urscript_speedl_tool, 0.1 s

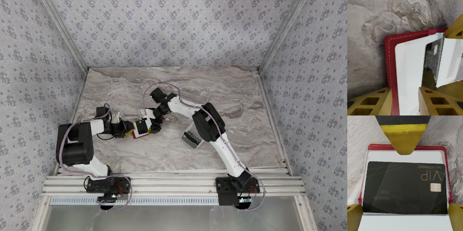R -145 932 480, -66 71 -26, -36 0 93, 84. L -221 934 449, 66 69 28, 65 -72 25, 23. Camera 955, 0 87 50, 100 0 0

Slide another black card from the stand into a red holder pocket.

speedl(in_tool([-0.015, 0.003, 0.010, 0.00, 0.00, 0.00]), a=5) # right
rq_move(38) # right
speedl(in_tool([0.000, 0.000, 0.000, 0.00, 0.00, 0.00]), a=5) # left
rq_move(191) # left
